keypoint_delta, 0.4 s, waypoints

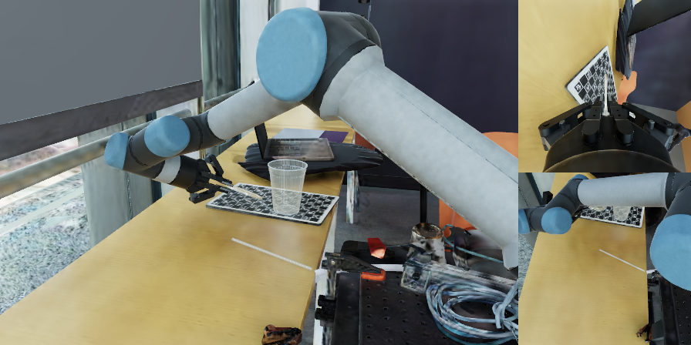R -86 355 1031, 73 45 51, 37 -89 26, 7. Camera 415, 0 30 96, 100 0 0

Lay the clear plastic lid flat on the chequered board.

R500501500502497501499505499
